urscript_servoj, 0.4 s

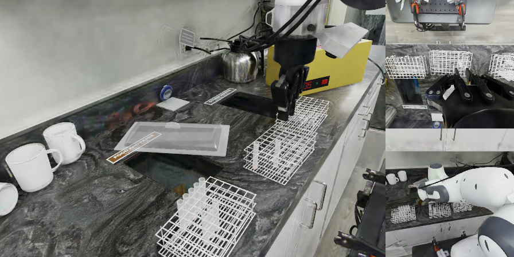R joints 16 -21 12 -152 4 132 17, 357 185 150, 1 -3 -100, -13 99 -3, 27. Camera 105 671 414, 66 -57 -49, -68 -73 -7
servoj([0.2819, -0.3595, 0.2109, -2.6444, 0.0668, 2.3009, 0.2886])
rq_move(178)

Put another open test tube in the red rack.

servoj([0.2875, -0.2420, 0.2166, -2.6544, 0.0950, 2.4289, 0.3054])
